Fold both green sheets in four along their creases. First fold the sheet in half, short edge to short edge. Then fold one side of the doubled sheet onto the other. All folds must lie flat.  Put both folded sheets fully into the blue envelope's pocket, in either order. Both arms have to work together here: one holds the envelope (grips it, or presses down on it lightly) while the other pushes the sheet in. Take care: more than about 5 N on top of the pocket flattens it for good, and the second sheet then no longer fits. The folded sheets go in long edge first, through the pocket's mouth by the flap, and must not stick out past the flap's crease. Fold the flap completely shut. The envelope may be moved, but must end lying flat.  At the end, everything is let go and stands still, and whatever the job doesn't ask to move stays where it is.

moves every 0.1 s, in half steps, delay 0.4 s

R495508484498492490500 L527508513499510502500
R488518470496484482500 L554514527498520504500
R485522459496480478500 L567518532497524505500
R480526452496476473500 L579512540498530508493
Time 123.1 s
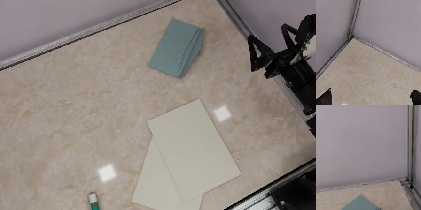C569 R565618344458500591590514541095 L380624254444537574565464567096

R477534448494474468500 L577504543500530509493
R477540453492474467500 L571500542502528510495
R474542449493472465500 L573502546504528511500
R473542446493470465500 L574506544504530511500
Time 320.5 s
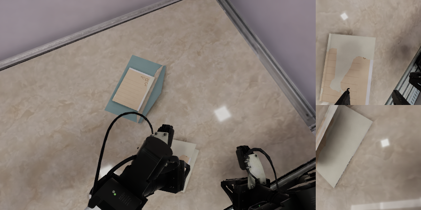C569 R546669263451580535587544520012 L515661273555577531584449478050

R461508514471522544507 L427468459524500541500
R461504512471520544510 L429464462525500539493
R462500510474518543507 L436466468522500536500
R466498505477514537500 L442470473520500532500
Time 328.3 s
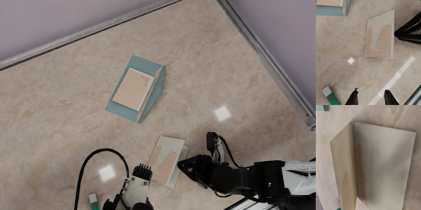C569 R519676275427562530557578476024 L492649254517583553595500469032

R504502500
R504502500
R504502502500502500488
R504502502501502498488
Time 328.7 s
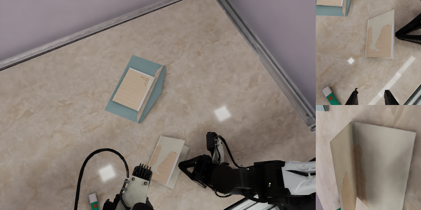C569 R519676275427562530557578476012 L492649254517583553595500469032

R504502502
R504502502
R504502502
R504502502
R504502502
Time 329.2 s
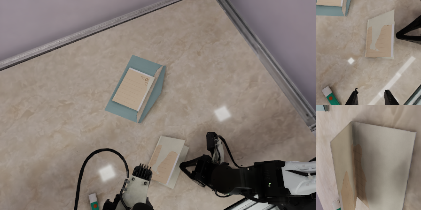C569 R519676275427562530557579476000 L492649254517583553595500469032

R503502499
R503502499
hold
hold
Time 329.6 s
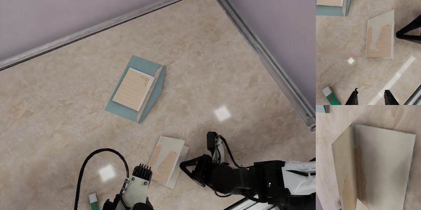C569 R519676276428562531557579476000 L492649254517583553595500469032

hold
hold
hold
R505480494499500502514
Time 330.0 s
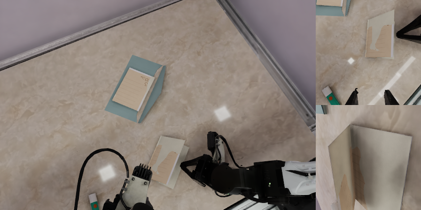C569 R519676276428563531558578476000 L492649254517583553595500469032

R512464490499500502507
R518448487499500502508
R522442487
R513462493500502496524
R500480500500502496523
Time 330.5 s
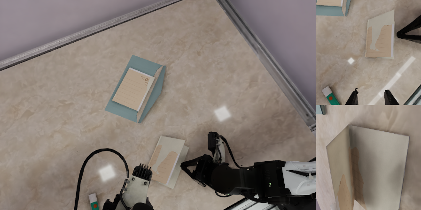C569 R520675275428563531558578475006 L492649254517583553595500469032

R487492507501502494515
R486500506500502496510
R483500507499502497509
R482500504500500500515
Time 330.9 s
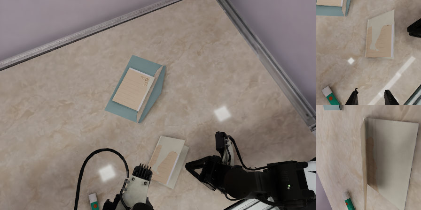C569 R522667273427561530555579475022 L492649254517583553595500469032

R482500504500500500510
R482496504499500502507
R482490504
R481486506
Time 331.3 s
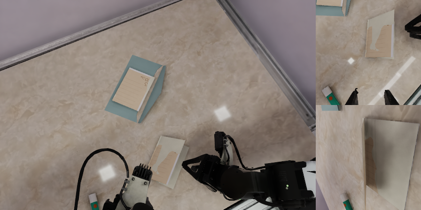C569 R522667273428563530558578475040 L492649254517583553595500469032

R479486505
R481486506
R483488503
R489492499
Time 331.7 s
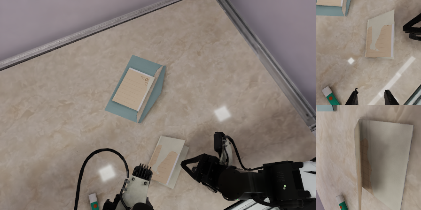C569 R522669273430564530559577475048 L492649254517583553595500469032

R493496496
R495498497
hold
hold
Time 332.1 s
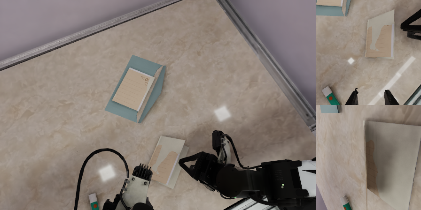C569 R521668274429563531558578474048 L492649254517583553595500469032

hold
hold
hold
R494506504
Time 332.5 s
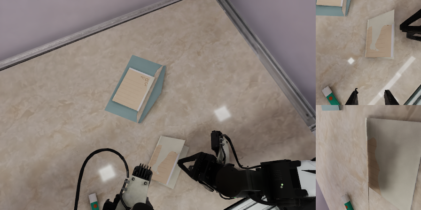C569 R520667274428563530557578474048 L492649254517583553595500469032

R487512507
R479518510
R478518509
R474516507
R474512507
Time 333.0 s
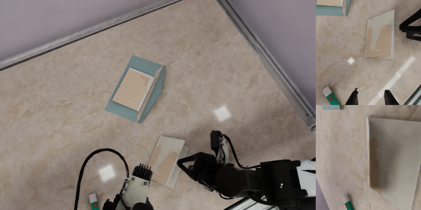C569 R519668274428563530557578475048 L492649254517583553595500469032

R477510506
R479510505
R482508504500500504495
R483508503501500503495
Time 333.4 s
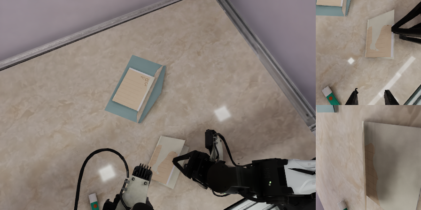C569 R516671276429564531558577475048 L492649254517583553595500469032

R487506503
R489506504
R489506504
R492508503
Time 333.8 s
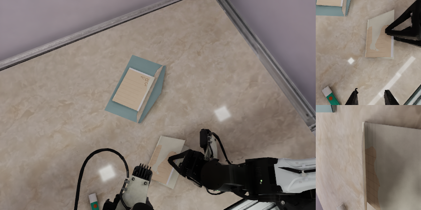C569 R514674277429563531558577475046 L492649254517583553595500469032

R496506500499498502489
R498502499499498502489
R500500500499500502482
R503502499500500500488
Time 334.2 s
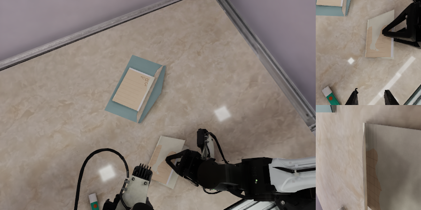C569 R512675278429563531558578475044 L492649254517583553595500469032

R504504497500500500492
R505504498
R505504498
R505506498
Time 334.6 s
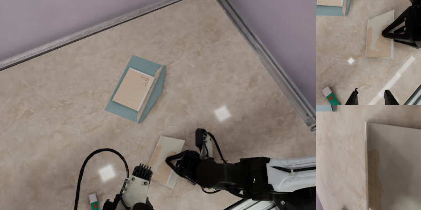C569 R511675278428562531557578475026 L492649254517583553595500469032

R507508499499500497489
R507508499499500497489
R507508499499500497493
R507506499
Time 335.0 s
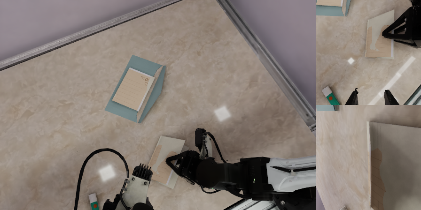C569 R511675278427562531556579475022 L492649254517583553595500469032

R507506499
R505506498
R504504500501500498489
R503504499501500498489
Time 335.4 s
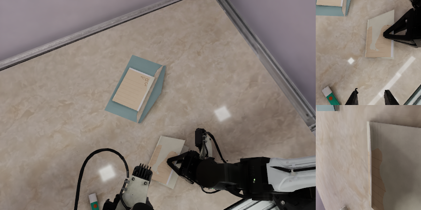C569 R511675278427562531556579475012 L492649254517583553595500469032

hold
R503504499
R503504499
R503504499
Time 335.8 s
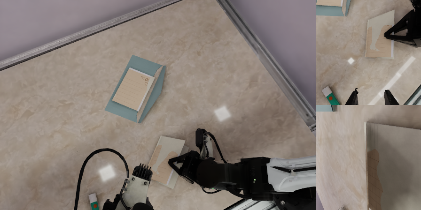C569 R511675278428562531557578475003 L492649254517583553595500469032

R504504500
R504504502
R504504502
R504504502
R504504502
R504504502
R504504502
R503504499
R504504502
R504504502
R504502502
hold
hold
hold
hold
hold
hold
R502504501
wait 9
R502478501
R502452501
R502422501
R494396499
R480392499500498509499
R472378497499498515499
R474376498499498515499
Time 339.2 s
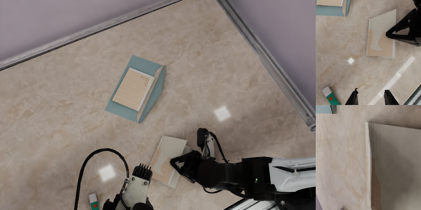C569 R513674278430564531559577475002 L492649254517583553595500469032

R475384496499498515499
R466396528500498518499
R463416555500496518499
R463436551498496517499
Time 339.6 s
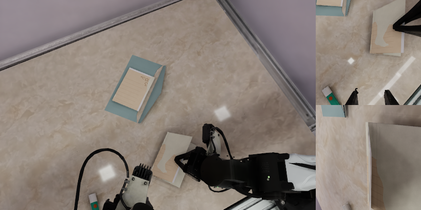C569 R515665278433567532562574474002 L492649254517583553595500469032

R458436553500492518499 L491508527502502496500
R450434542499486520499 L482514554503502495500
R445432546500486522499 L478520574504504491500
R445428560500488522499 L472528587504504491500
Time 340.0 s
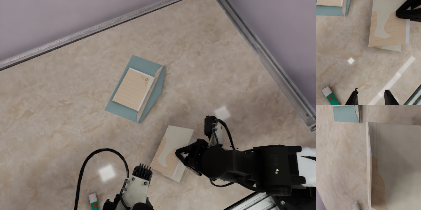C569 R515658283435568533562573473002 L492649254517583553595500469032

R444428557502486523499 L478526588505508489500
R443426554502486523499 L485520584506512487500
R444424557504486524499 L487516588507512486500
R445424560504486524499 L489510593510512485500
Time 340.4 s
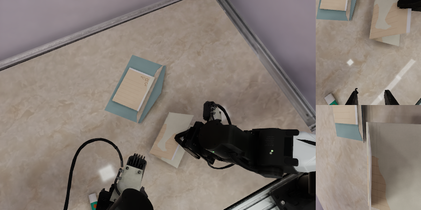C569 R515658292436570533564572471002 L488651261519582554595498470032

R445424560505486525499 L493502593513512484500
R446424562506486523499 L493500595513512482500
R448424563506484523499 L492500597513512482500
R448424563506484523499 L491500594513512484500
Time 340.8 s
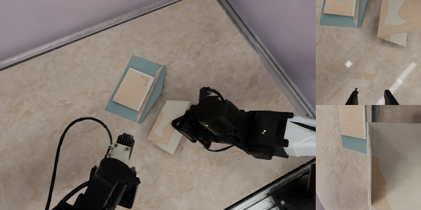C569 R512656301436570532564571470002 L483657273522582554595495470032

R449422566508486524499 L487502597513512484500
R449424566508486524499 L488502595513512484500
R451424562509486522499 L488502590513512484500
R459426555509486522499 L487502592513512484500
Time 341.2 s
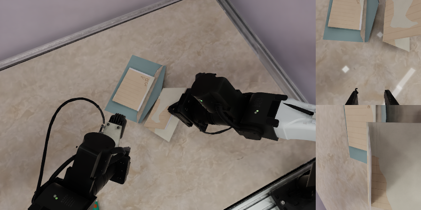C569 R510655311436571530564571470002 L479660286527579556594490468032

R468430546509486522499 L485502593513512484500
R472434537509486522499 L485502591512512486500
R484440523509488522499 L484504590510510485500
R493446510511488523499 L482506589510510485500
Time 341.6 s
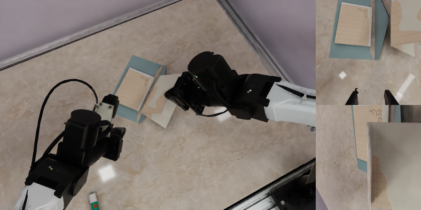C569 R508653320435571529564571470002 L476663299533575557593485466032

R498450499511490523499 L485506584510510485500
R500458496511490523499 L482508585510512485500
R493448501513492527499 L480510580507512486500
R482438509517492529499 L483508574507512486500
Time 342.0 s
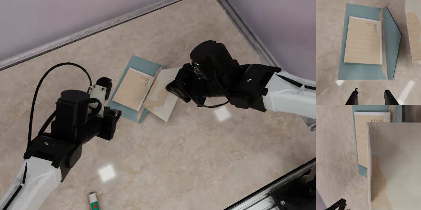C569 R509653324435571528564570470002 L472666313538571559592481464032

R475432514518492531499 L486508549504510488500
R470438516518492531499 L495522520499508493500
R467444517518492531499 L502532501497508496500
R467448517517492529499 L506534496497508496500
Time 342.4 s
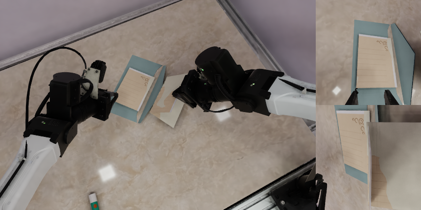C569 R514659322437574525567567468002 L468668327543566562590477462032

R465444516517492529499 L504528497499508497500
R464444518515492528499 L504528497500506496500
R464448518513492527499 L503524499502506496500
R467454517514492525499 L503524499502506496500
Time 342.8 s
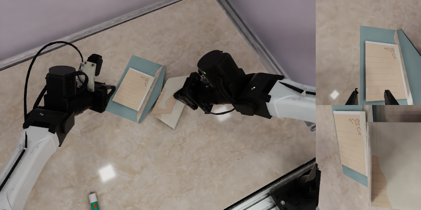C569 R515661322437573526566568469002 L466671332545564562589475461032

R468458515512492524499 L502532496501506498500
R468464515512492524499 L501538494
R468464515511492523499 L501542494
R468460515512492524499 L501536494
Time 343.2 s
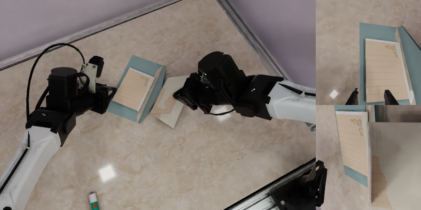C569 R514661322435571527565570470002 L467673332546564562588475460032

R468454515512492524499 L500528496
R468450515512492524499 L501522494
R467448517512492524499 L501518494
R468448515512492522499 L501518494
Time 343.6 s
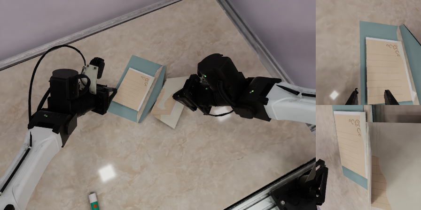C569 R514663322435571527565570470002 L467676332546564562588475460032

R470452514512494522499 L501518494
R474458512510496516499 L501516494
R478462512509498513499 L499512497
R486470511506498510499 L496506498
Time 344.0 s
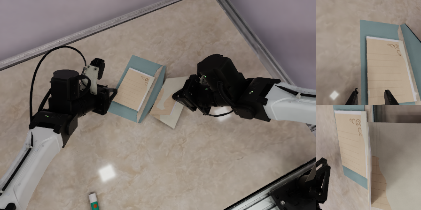C569 R514663322433570527563572471002 L467676332546564562588475460032

R489476508505500507499 L496500500
R492480507504500504499 L497498501
R495484506
R496486504 L500496500
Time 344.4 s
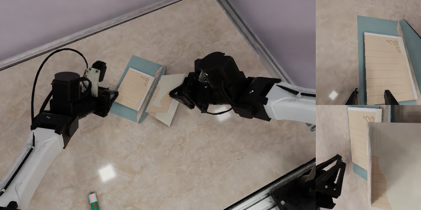C569 R511660323429565527560576474002 L468679331548564560587474458032

R499492502 L502496501
L502496501
hold
hold
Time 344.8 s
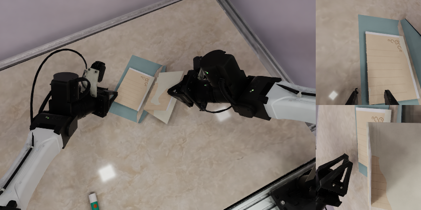C569 R510658324427563527558578476002 L467679331548564560587474458032

hold
R503502499
R504502497
R504502497
R504504497
R504504497
R504506497
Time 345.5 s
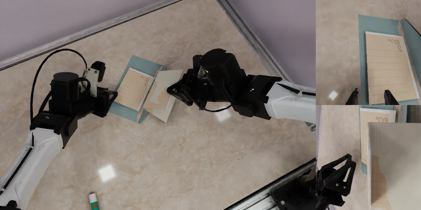C569 R510657324427562528558578476002 L467679331548564560587474458032

R503506499
R503506499
R501504498
R500504500
